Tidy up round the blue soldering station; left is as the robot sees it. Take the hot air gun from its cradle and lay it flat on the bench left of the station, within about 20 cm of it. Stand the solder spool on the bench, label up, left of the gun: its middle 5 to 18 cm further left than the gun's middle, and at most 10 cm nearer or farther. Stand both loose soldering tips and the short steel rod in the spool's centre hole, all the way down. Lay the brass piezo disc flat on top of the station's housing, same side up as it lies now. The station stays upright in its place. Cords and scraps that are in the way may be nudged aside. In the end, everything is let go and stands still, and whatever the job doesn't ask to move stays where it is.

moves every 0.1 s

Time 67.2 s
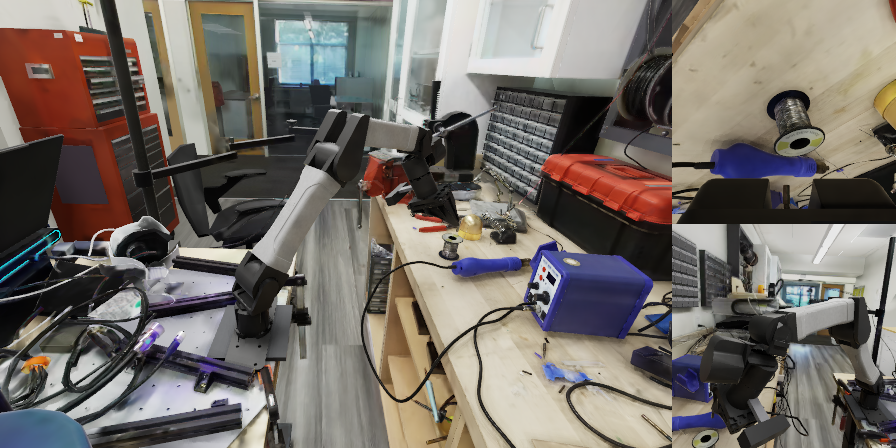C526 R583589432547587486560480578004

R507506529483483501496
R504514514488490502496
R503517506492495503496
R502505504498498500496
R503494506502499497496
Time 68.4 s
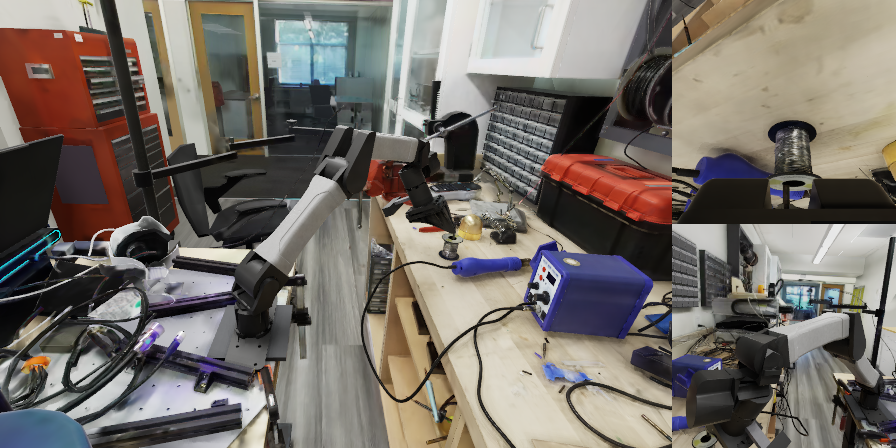C526 R584596438544586476548500588004

R503491507504500497496
R502492506504500497496
R501493504503500498496
R500496502
R499497500
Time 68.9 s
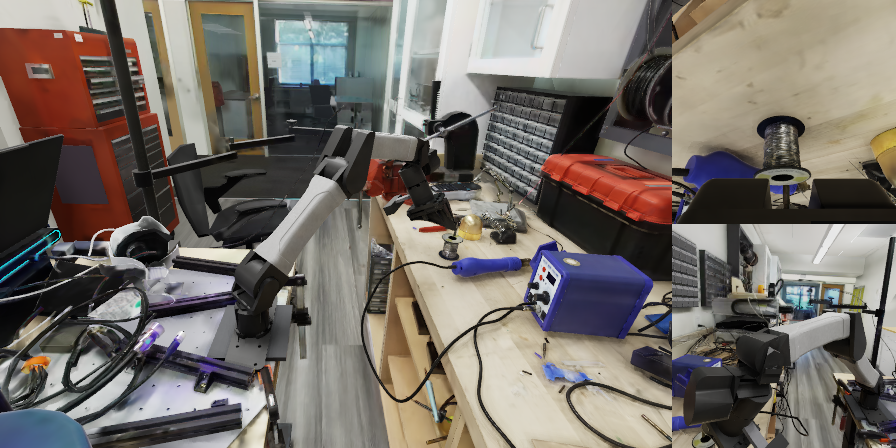C526 R585595440547586478547496588004

R498497499
R498497499
R498497499
R498497499
R499498499
R499499498
R499502498
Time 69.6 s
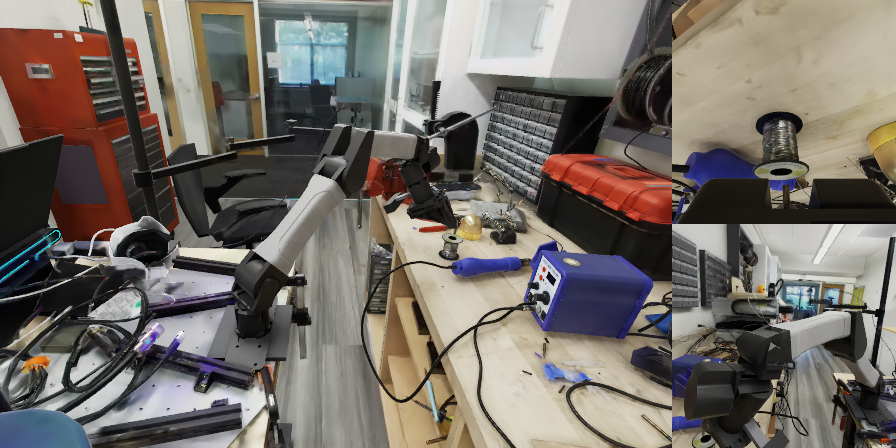C526 R585594440548586479547495588004

R499503498
R499504498
R499503499
R499502499
hold
hold
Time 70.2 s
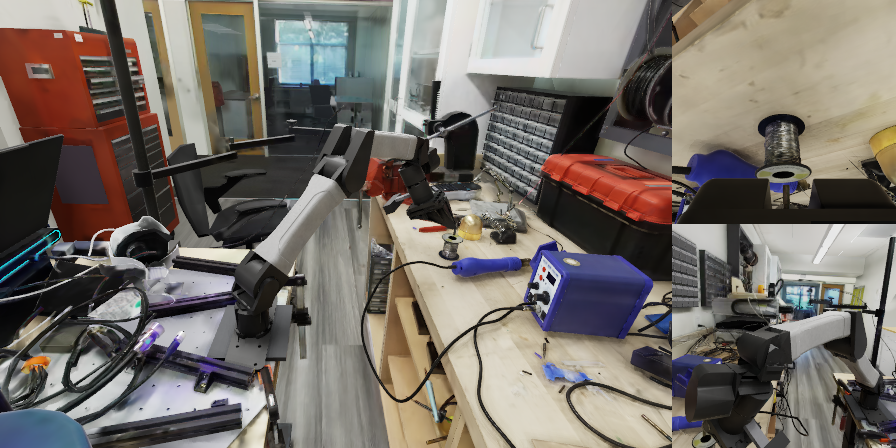C526 R585595440547586479547496588004

hold
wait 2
R500503500
R500506500499500501496
R501506500
R501507500
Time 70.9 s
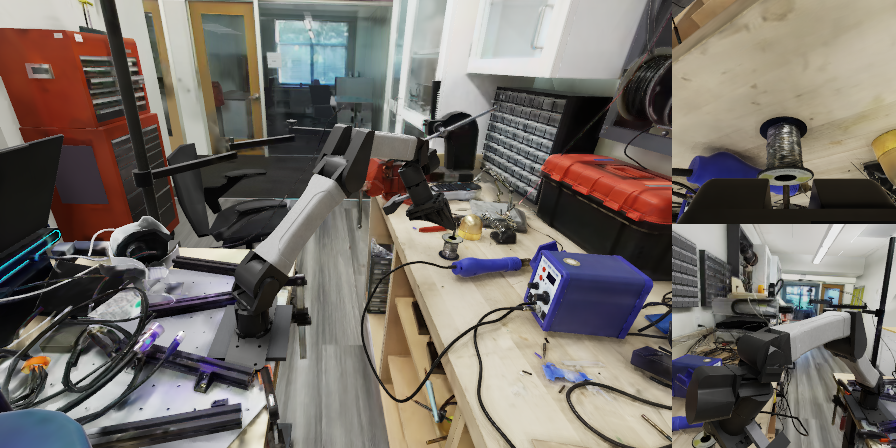C526 R584595440546586478547497588004

R501509500498500501496
R501510500
R501511501498500502496
R501514500498500502496
R501514500498500502496
R501517500497500503496
R501520500497500503496
R501520500497500503496
R501520500497500503496
R501520500497500503496
R501520500497500503496
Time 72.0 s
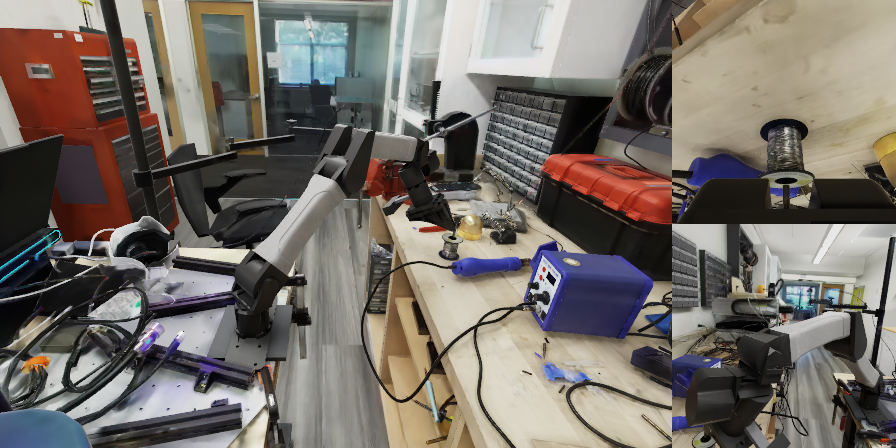C526 R584597440546586478547497588004

R501519500497500503496
R501513500498500502496
R501504501
R501496501
R500497500
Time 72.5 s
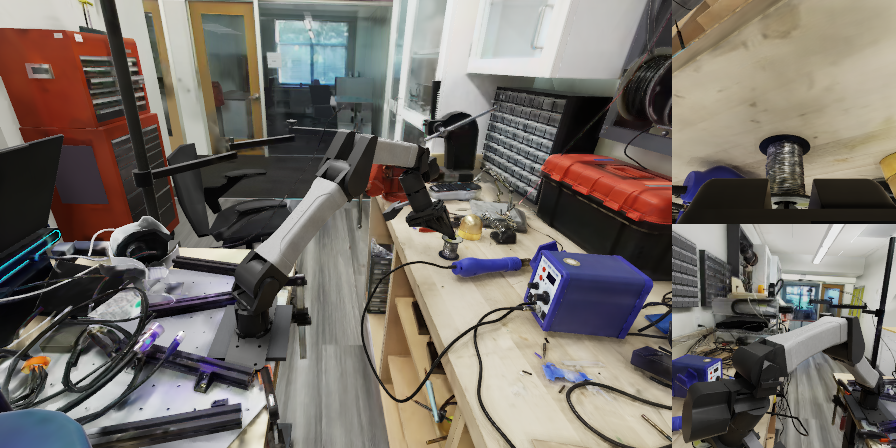C526 R585600440545586476547500588004

hold
R498502498
R498501498
R498501498
R499501498
R499501498
hold
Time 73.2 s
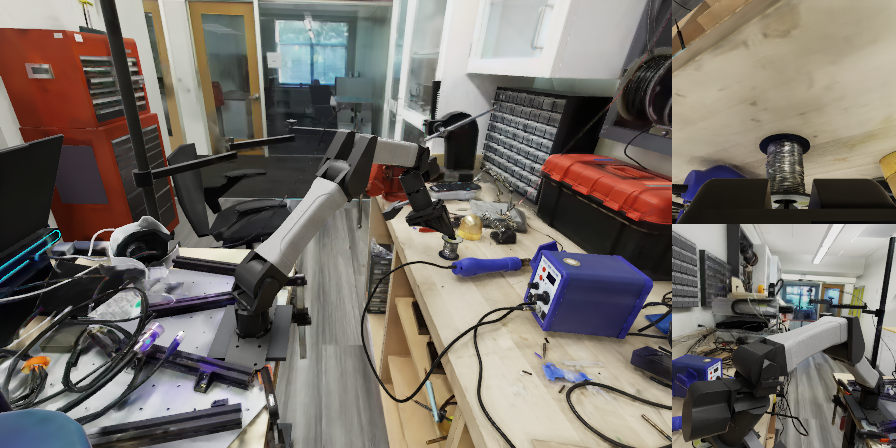C526 R585600440544587476547500588004

hold
R499501499499500500514
R499501499499500500509
R500501499500500500509
hold
hold
